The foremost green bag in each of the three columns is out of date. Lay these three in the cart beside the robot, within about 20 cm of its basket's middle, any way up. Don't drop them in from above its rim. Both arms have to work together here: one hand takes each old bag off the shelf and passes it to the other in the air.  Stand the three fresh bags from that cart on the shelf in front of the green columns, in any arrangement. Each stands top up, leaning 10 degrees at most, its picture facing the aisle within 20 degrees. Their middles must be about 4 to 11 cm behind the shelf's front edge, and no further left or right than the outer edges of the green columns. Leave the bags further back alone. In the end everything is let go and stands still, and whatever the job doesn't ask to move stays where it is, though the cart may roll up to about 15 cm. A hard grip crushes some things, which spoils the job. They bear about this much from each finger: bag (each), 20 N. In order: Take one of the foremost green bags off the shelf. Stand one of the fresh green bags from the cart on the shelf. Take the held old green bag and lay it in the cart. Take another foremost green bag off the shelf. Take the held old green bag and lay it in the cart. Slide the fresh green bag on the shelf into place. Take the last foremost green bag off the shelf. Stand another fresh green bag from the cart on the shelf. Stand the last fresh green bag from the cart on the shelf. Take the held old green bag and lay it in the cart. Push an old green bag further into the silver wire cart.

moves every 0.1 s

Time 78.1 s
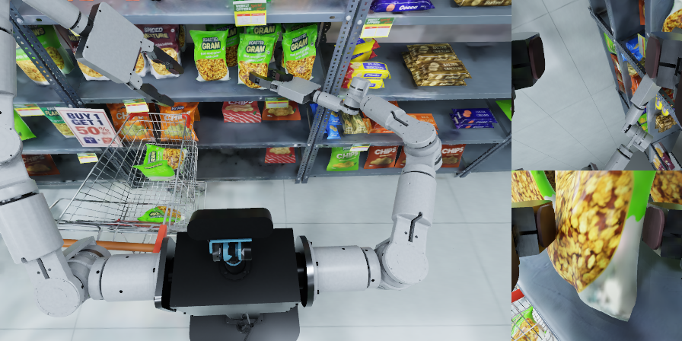C559 R505715508421513560560537571072e621661377 L435660427549585522525463589101e371614336

R500499500500500500487
R501499500500500500487
R500499500500500500487
R500499500500500500487
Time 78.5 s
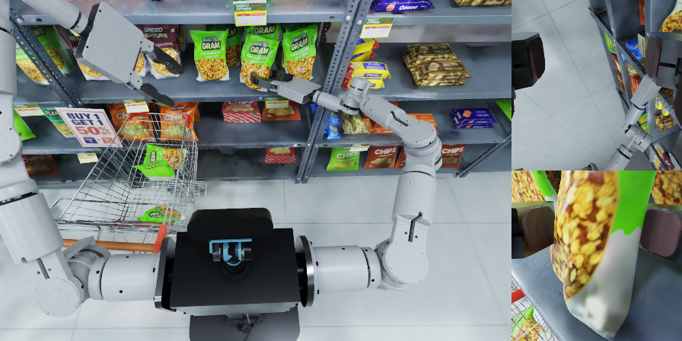C559 R505715508421514560560538571046e622660377 L435660427549585522525463589101e371614336

R500499500500500500487
R504489497500500500487
R508479494500500500487
R522480482500500500487
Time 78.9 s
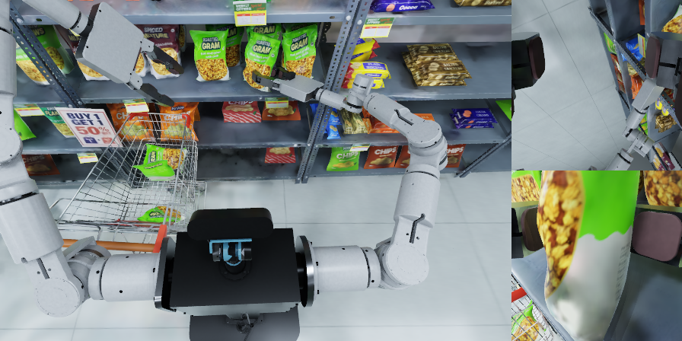C559 R509711506421514560560536571031e625657374 L435660427549585522525463589101e371614336

R535484471500500500493
R542487469500501500493
R542489468500501501493
R533492462502499499490
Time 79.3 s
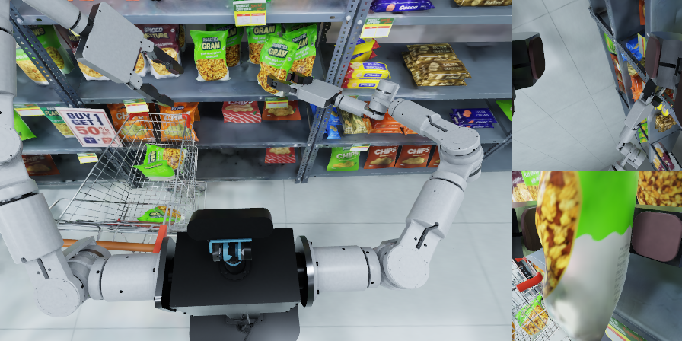C559 R525707492421514560561536571030e641650363 L435660427549585522525463589101e371614336

R526495457504498496490e528485467
R496504458507495493490e515489480
R468511460510493490489
R455515460510492489494
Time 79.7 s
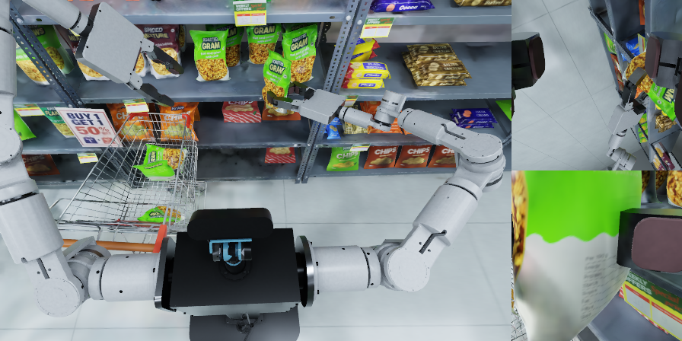C559 R521710473418517555557518580012e647647356 L435660427549585522525463589101e371614336

R453516463510492489495
R453516464510492490495
R452516463510492490492
R452516463510492489492
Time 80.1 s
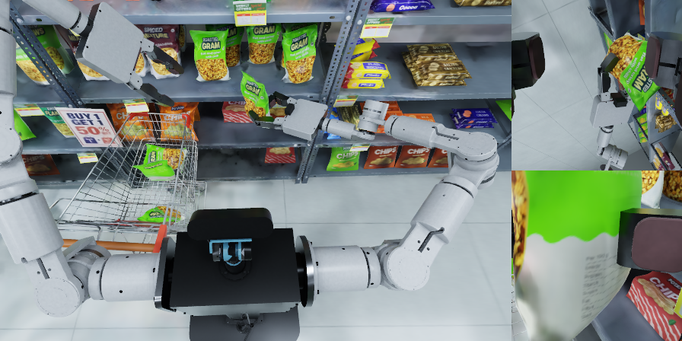C559 R501717458415522549549494587012e645648359 L435660427549585522525463589101e370614336

R452516463510492489492
R452515463510492489492 L508513503
R452516463509492490492e485506515 L516527506
R451511478509492491492e473500520 L517532505
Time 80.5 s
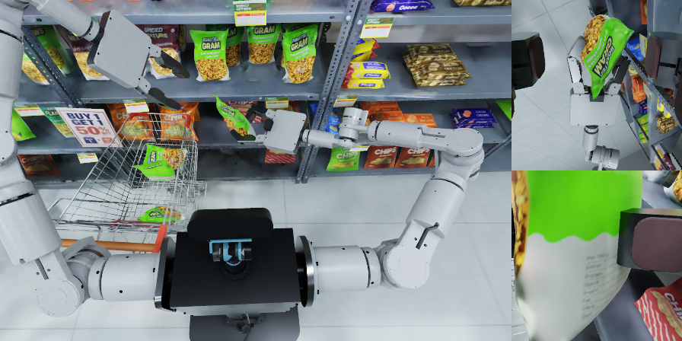C559 R482724442414528542535472589012e638650364 L440668428549585522525463589101e368614335

R451510492508493491492 L517531505
R454505506508494491492 L517531505
R457501515507494493492 L517531505
R476499510504496496492 L509518502
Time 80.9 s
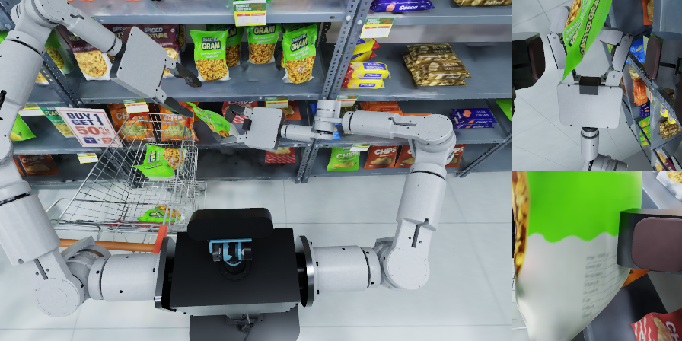C559 R463726444414533538524460588012e621646371 L447680431549585521526463589101e366614335

R493500501 L502504500
hold
hold
hold
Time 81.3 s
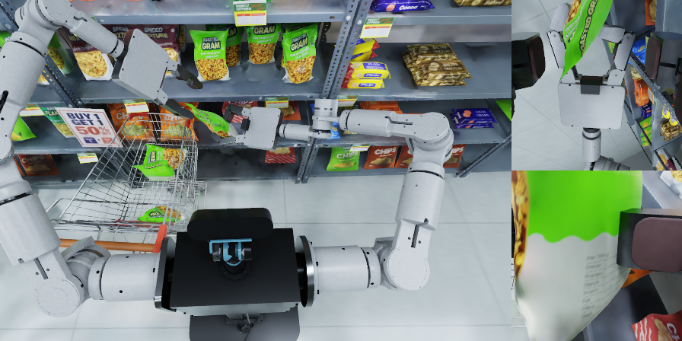C559 R463727444414534538523459588012e618644371 L447680431549585521526463589101e365616336

hold
Re504504501 L499513504504510498500
Re504504501 L499525508507520496500
L498530508506521495500
L499529509506521495500
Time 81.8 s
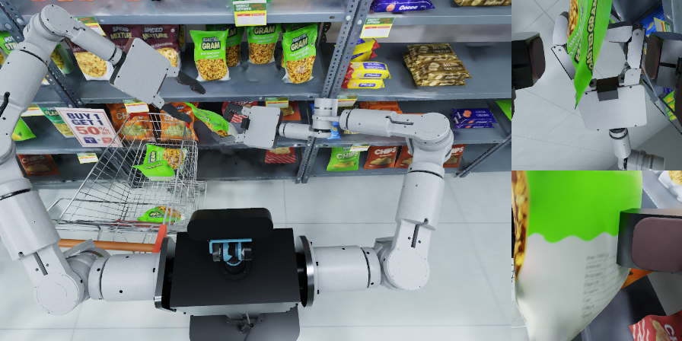C559 R463726445414534538523459588012e619645371 L446690435558580515547452574101e358622341

L507530507504514497500
L516532505502506498500
L519529503501503499500
L520528502e509502506
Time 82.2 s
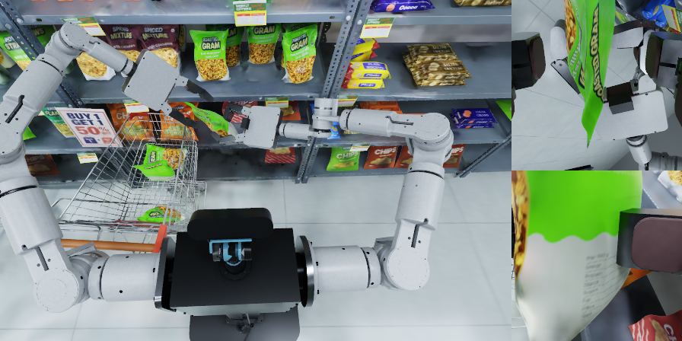C559 R463726445414534538523459588012e619645371 L453702438561578512552448568101e357629347

L521528502e512500505
L519529501
L520528501
L521528501
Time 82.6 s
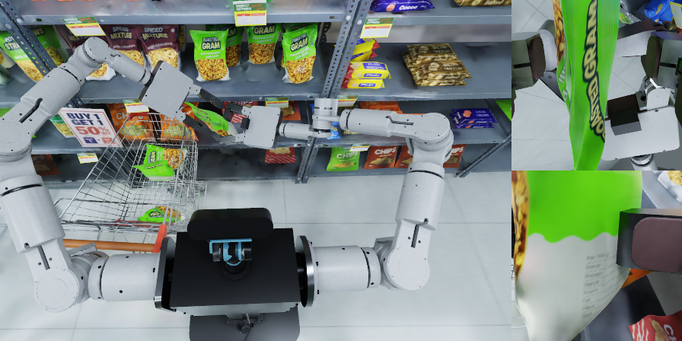C559 R463726445414534538523459588012e619645371 L462713440561578512552448567101e360630350

L513516500499500500493
L504505499499500500493e508497500
L501502500500500500487e508495497
L500502501500500500493
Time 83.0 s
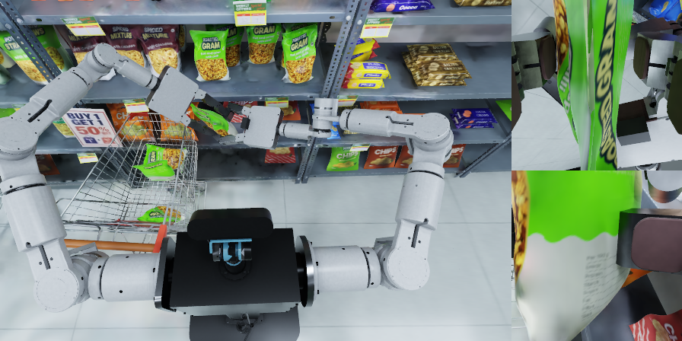C559 R463726445414534538524459588012e619645371 L464717439562578511553449568083e363630351

L501501500500500500487
L501502500500500500487
L501501500500500500487
L501501500500500500487e507496498
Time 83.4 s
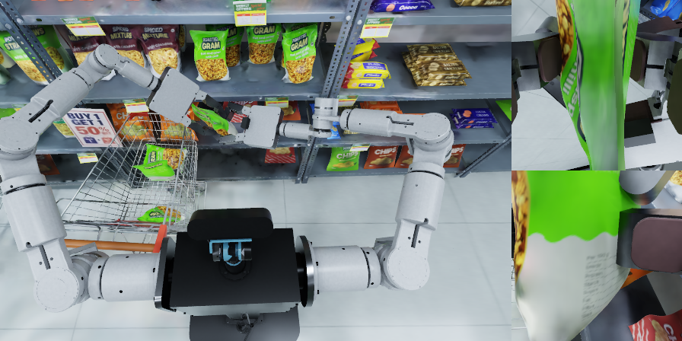C559 R463726445414533538524459588012e619645371 L465718438562578510553449568054e363630351

L501501500500500500487e508495498
L501502500500500501487
L502501500500500500487
L501501501500499500487
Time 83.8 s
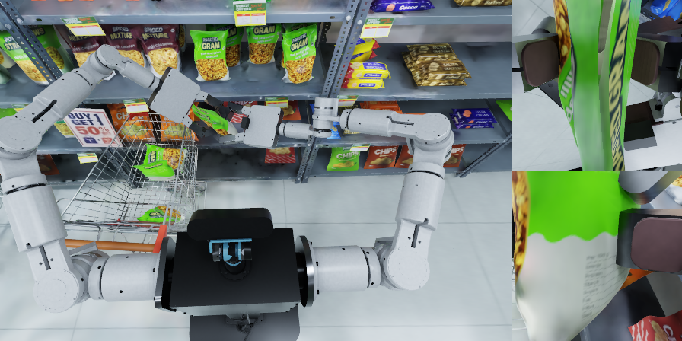C559 R463725445414533538524459588012e619645371 L466719439561578511554449567033e365629351

L501502500500500500487
L501501500499500500488
L500500500499499500493
L500500500500499500493e504496497
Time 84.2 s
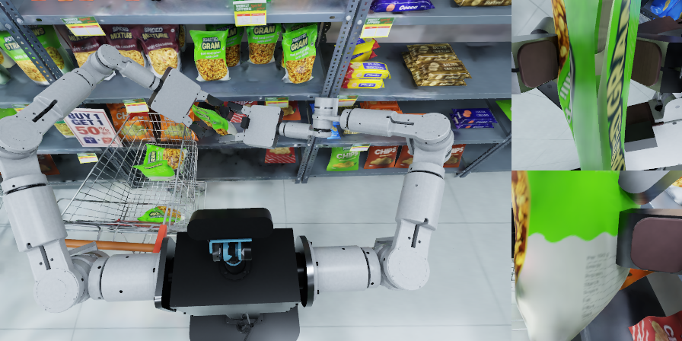C559 R463725445414533538524459588012e619645371 L466719439561578511554449567030e365629351

L501500500500500500493e504497498
hold
hold
hold
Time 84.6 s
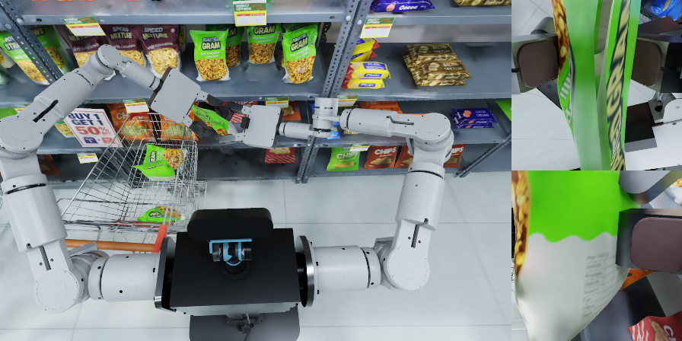C559 R463725445414533538524459588012e619645371 L466719439561578511554449567030e366628350

hold
R504498498501500500540e507502498
R508496496501500500540e510500496
R509496495500501500540
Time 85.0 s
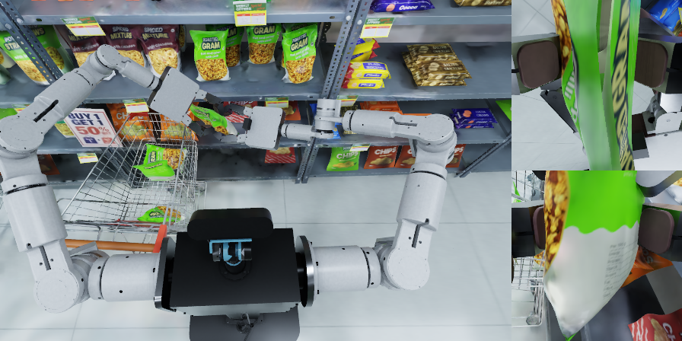C559 R465726443414533538523458588057e622645370 L464719441561579512552449568025e366628351

R509497495499501500540 L500499499500500500488
R510496496499500501540 L500500500500500500493
R510495497500500501517 L500500500500500500493
R524491489500500500507 L500500500500500500493e505496497
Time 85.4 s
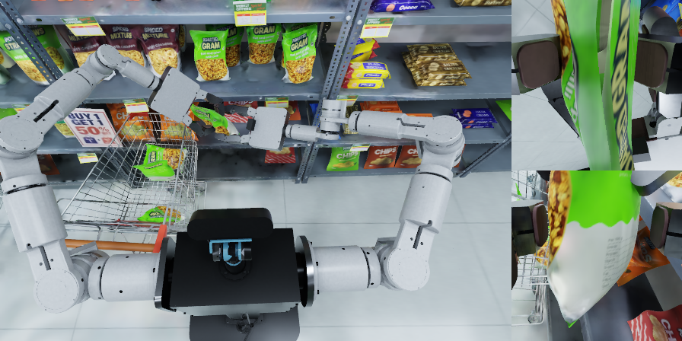C559 R470723441414533538523459588101e627643367 L465719440561578512552449568025e366628350

R538486482e523476470 Le506495497
R543482482
R543483482
R545481493496503503500 L490496495496486499490
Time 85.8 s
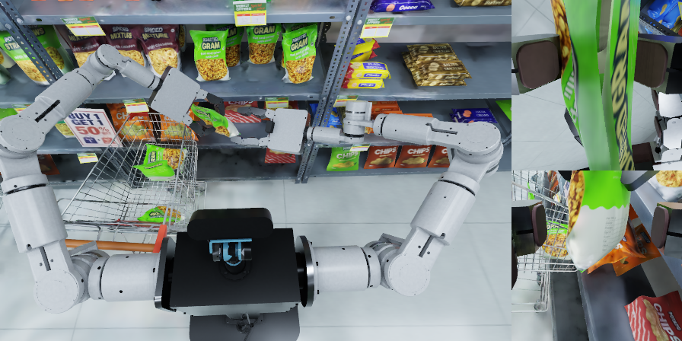C559 R488717434414533538524460589101e637634354 L465719440561578513549450571024e367626348

R547480504492505506500 L479492489492473499490
R540484528487507511500 L475487485491470499490
R533487550483509516500 L476488486491470499490
R529491557482510516500 L475488487491470499490
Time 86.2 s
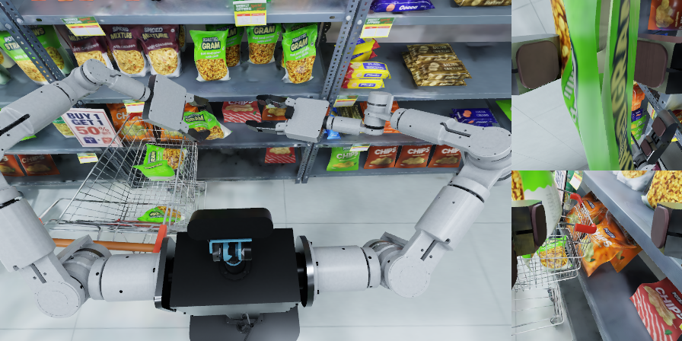C559 R503709448412526541539486591101e640634351 L456715433553580528510462592024e364612328

R526492556481510516500 L475488488491469499490
R511495556487507513500 L475489488491470500490e527474452
R499499558492505509500 L475489487491470500490
R485503552496502506500e468521536 L474488489491469500490
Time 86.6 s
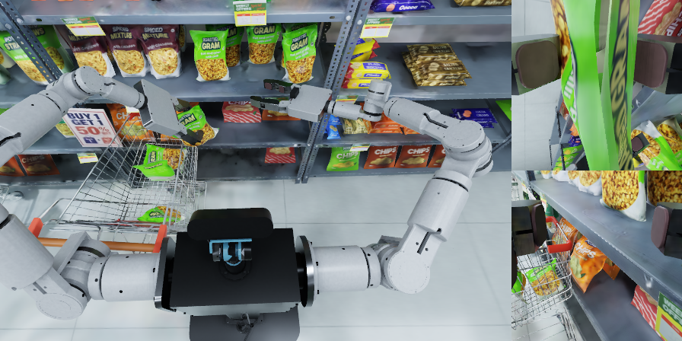C559 R506707473413519546548510587101e632641362 L446711427539584537465477591024e376602310

R477505548501500504500 L474488490491469500490
R473506545502500503500 L474488490492469500490
R472507545502500502500 L474488490492470500490
R482505525 L474487491492470500490
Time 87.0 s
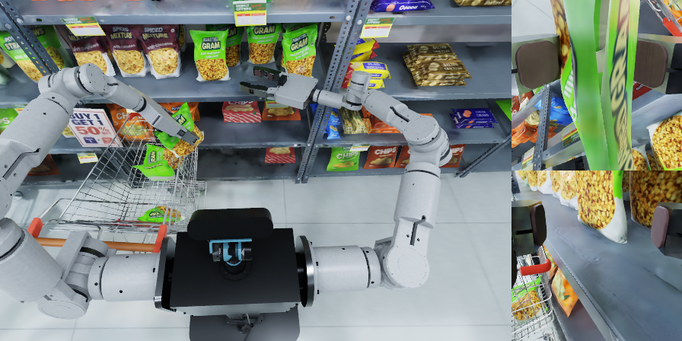C559 R495708491412514546548509587101e618652375 L436708419523590537426491567024e394599298

R494503505 L474488491491469500490
L474488491491469500490
L475488492492469500490
L473489491493469499490
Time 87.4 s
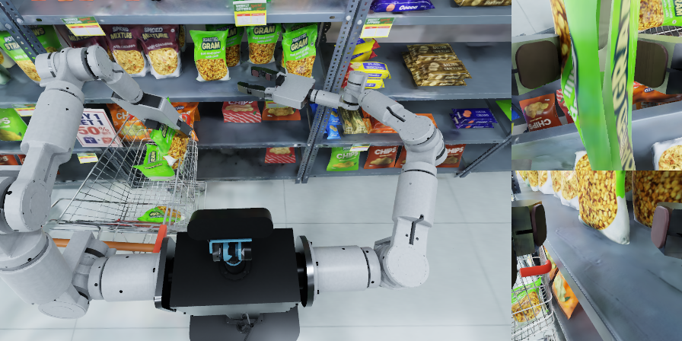C559 R493709492412514546547510588101e616653376 L426703414507595531403499525024e408601297

L471491490494470497490e508503505
L466497489497469495490e498499495
L463501488499469494490
L460503486501469493490
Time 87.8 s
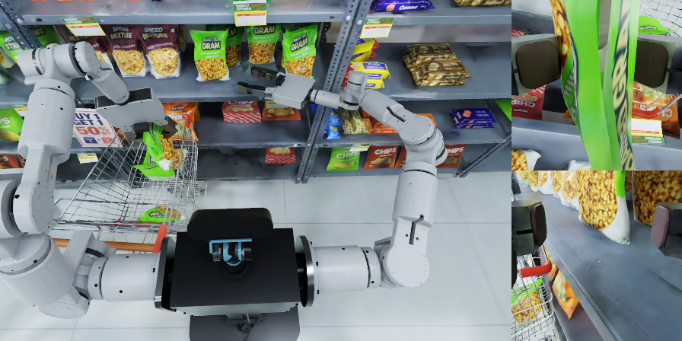C559 R493709492412514546547510588101e616653376 L411704408500596528403507477024e410601295

L457505486503468493490
L457505486503468493490
L457505486503469492490e492498478
L457505485504469492490e489497479
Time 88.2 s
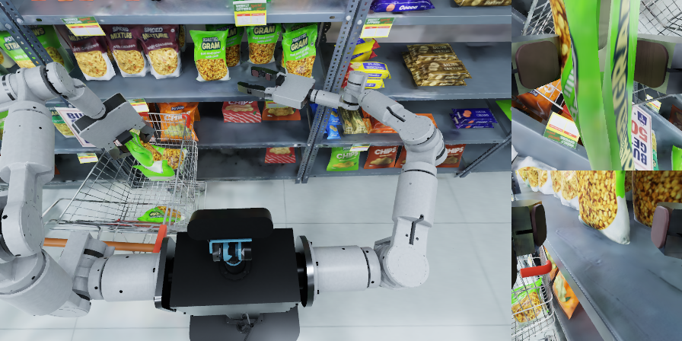C559 R493709492412514546547510588101e616653376 L393707400496595531426518435024e410601286

L458505485503469492490
L459514486503470493490
L459524488503471493490
L470537492502479495490e489498497
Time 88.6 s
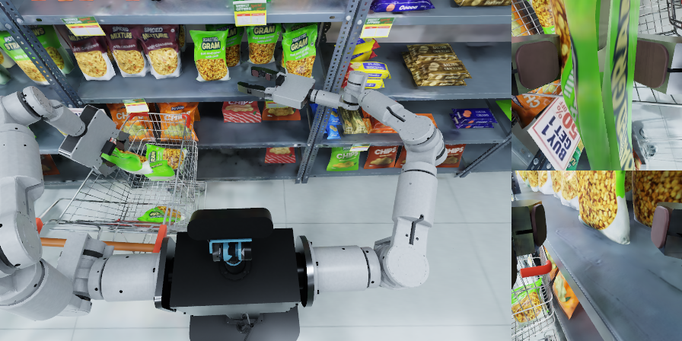C559 R493709492412514546547510588101e616653376 L375717394491594531463526411024e410601282

L481548496502488497490e482496503
L489553497501492497490
L489554498501493498490
L489555498501494498490e475496521
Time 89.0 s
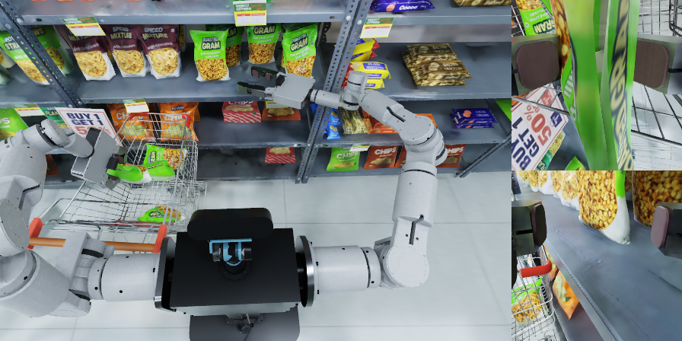C559 R493709492412514546547510588101e616653376 L369740393489594532474529408023e401600287

L489555497500493497490e430495523
L490555498500493497490
L493555499501495497490
L492557497500495497490e432519543
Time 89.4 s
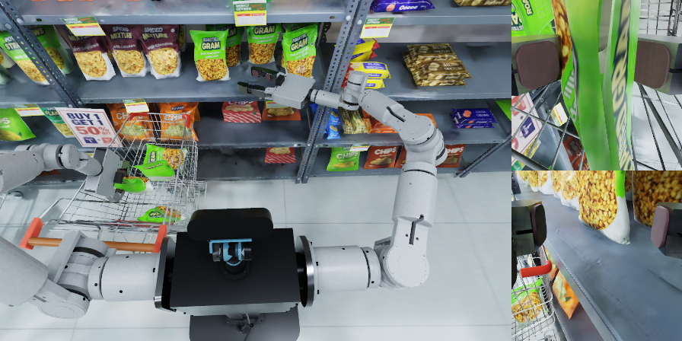C559 R493709492412514546547510588101e616653376 L364765392488594532484530406022e370602300

L491557497500494497490
L489558495500494498490
L488559493499494499490
L488555493498495499490
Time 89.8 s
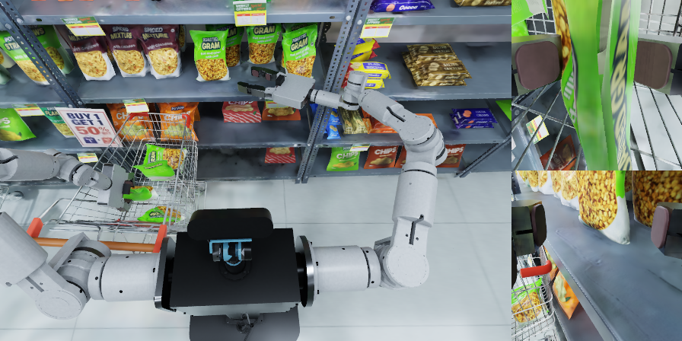C559 R493709492412514546547510588101e616653376 L363789391490594533493532406022e361611322

L487549493498496500490
L489538494499497501490
L491529495
L492525497
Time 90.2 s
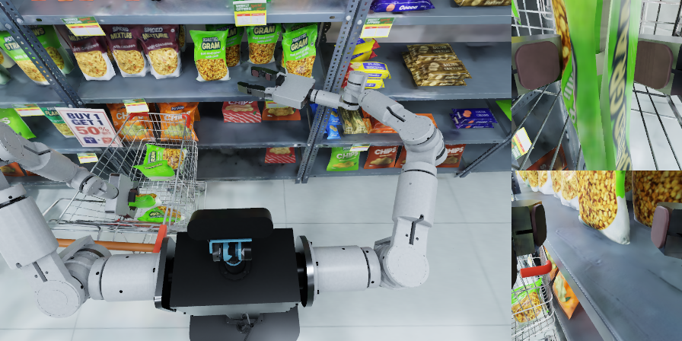C559 R493709492412514546547510588101e616653376 L363804390490594532494531405021e368619339

L491524498
L491512497499498501540
L492500496499498501540
L493494499501499501540
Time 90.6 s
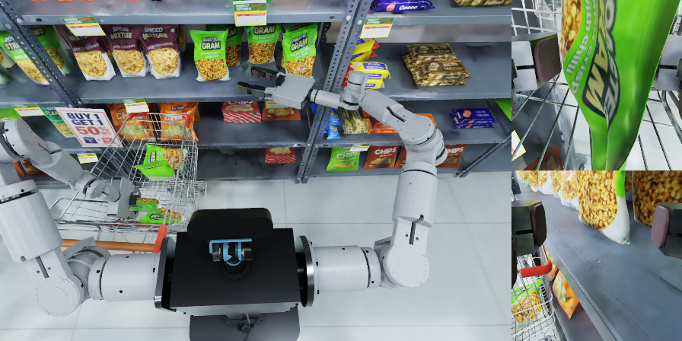C559 R493709492412514546547510588101e616653376 L362809390490594531495531405067e370623344

L493494499501499501532
L493494499500499501518
L493494499
L493495499
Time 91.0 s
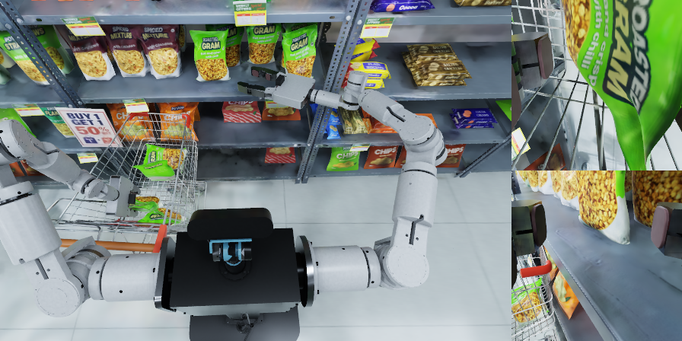C559 R493709492412514546547510588101e616653376 L361807390489594532495532405091e370621342

L493495499
L493496499
L493498500
L492499500
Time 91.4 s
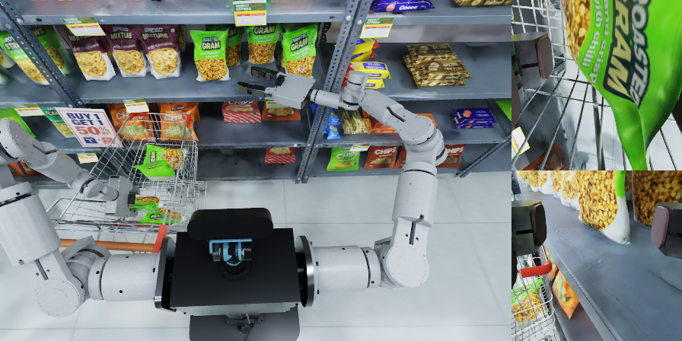C559 R493709492412514546547510588101e616653376 L361806390490594532495532405091e370620341

L492499500
L493499500
L493499500
L495499500
L497499500
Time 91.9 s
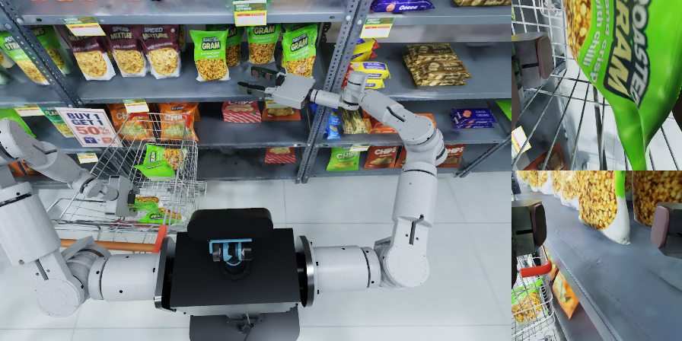C559 R493709492412514546547510588101e616653376 L361805390489594532495532405091e370620341

hold
hold
hold
hold
R484502511502500499500 L502478493496499499500
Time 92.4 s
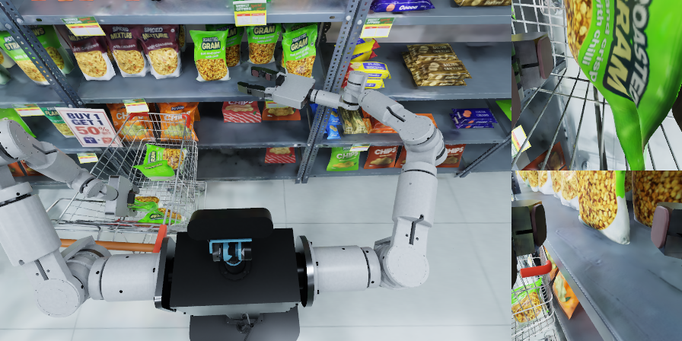C559 R493709493412514546547509588101e614654377 L360804387488595529495529404091e368619338

R468503523505500497500 L505456486491499499500
R461504525506500497500 L510448489495499498500
R459504524505499497500 L510446490
R466504520503500498500 L506445490e478485438
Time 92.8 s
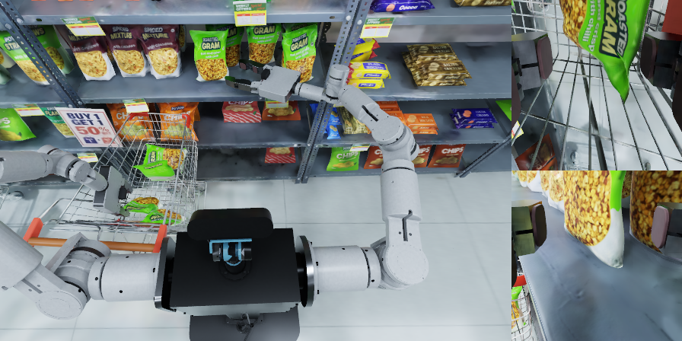C559 R478709503413513548548500588101e598661381 L362783381489597522497522403091e353610312

R469505515 L505443493e481490438
R472505514 L510444507505501501506
R473505513 L512445519508501503506
R474505510 L521468535501501504500
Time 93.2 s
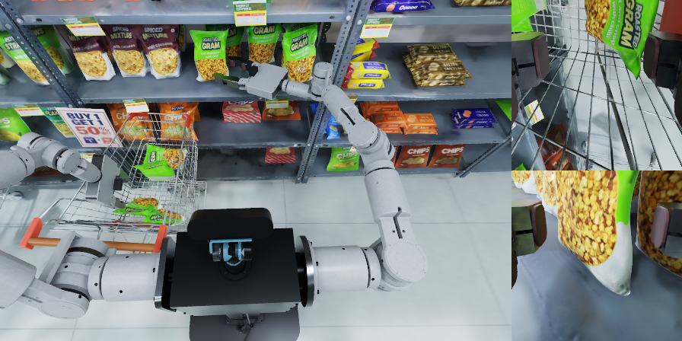C559 R466710509413513548548500588101e583669383 L367761384487595527495527404096e354606298

R475505508 L530491550493500505500
R477504507 L533502552490500506500
R476504506 L535504552491501505500
R475504506 L534504554491501505500
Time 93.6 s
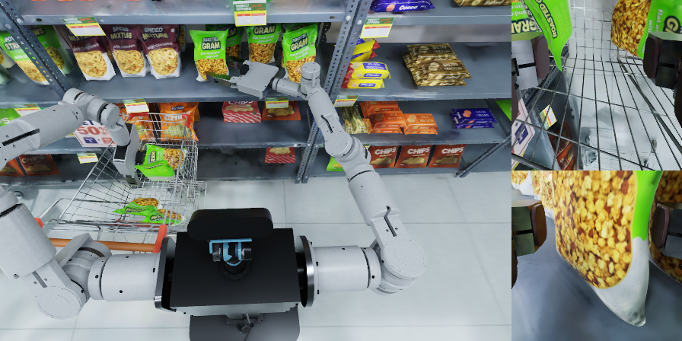C559 R457712513413513548549500587101e569679382 L379759408480597515494513401096e373611328

R475505505e465540491 L534504553491501506500
R485505496 L536505553491501506500
R496503490e510494502 L535504554491500505500
R501501489500498499500e529464505 L522520533495500503500
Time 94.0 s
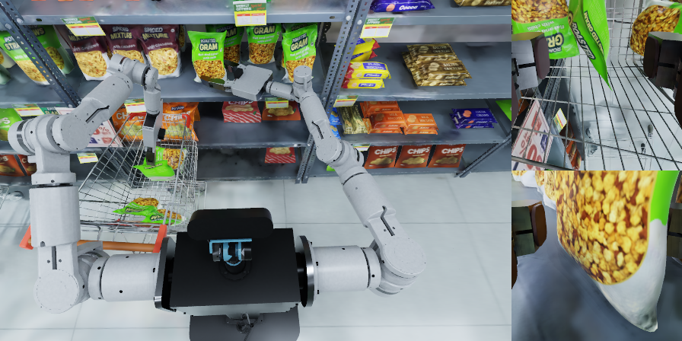C559 R452716510413515547547499588101e564682381 L392761431473596502492500400096e393630354

R501496485e524472502 L511534515e521528519
R503497486500498500500 L503520502e513512506
R507504488500498499500e514487501 L499504500
R503500488500498500500
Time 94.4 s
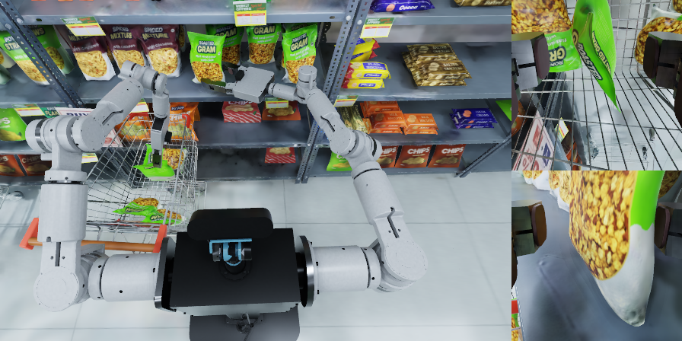C559 R453715504412514544545499589101e572672382 L394768432473596501492499400096e397635358

R502500486500497500500
R502499486
R502500486500498500500
R501499492
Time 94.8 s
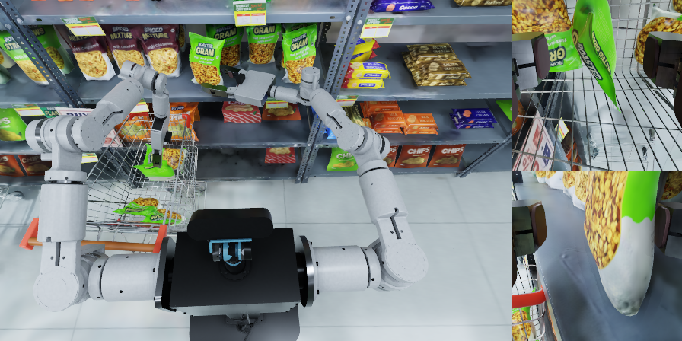C559 R453715498410514541542499591101e577668382 L394768432473596501492499400096e398635358

R502499500 Le505502500
Le505502500
hold
hold
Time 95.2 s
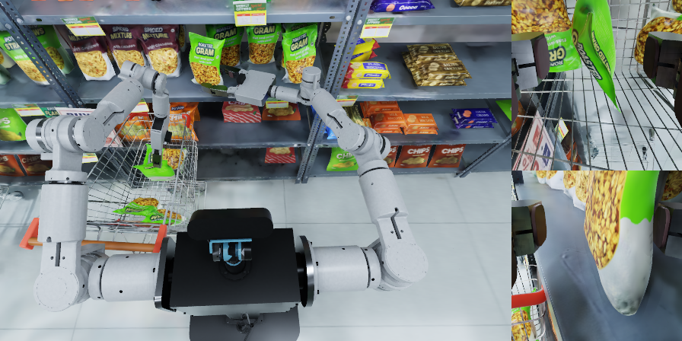C559 R454714498410514541541499591101e577668382 L394768431473596501492499400096e398635358

hold
hold
R497501505500500500493
R495500510500501500493
R494501510500501500487
